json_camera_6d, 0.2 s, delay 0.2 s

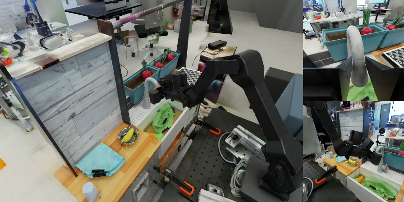R 35 -59 843, -54 -21 81, 82 -37 44, 24. Camera 676, 0 -76 -65
{"arm": {"position": [0.035, -0.059, 0.843], "rotation": [-0.209, -0.903, -0.375, 0.816, -0.372, 0.442], "gripper": 0.024}}

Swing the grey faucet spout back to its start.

{"arm": {"position": [0.048, -0.072, 0.858], "rotation": [-0.214, -0.897, -0.387, 0.804, -0.386, 0.451], "gripper": 0.022}}
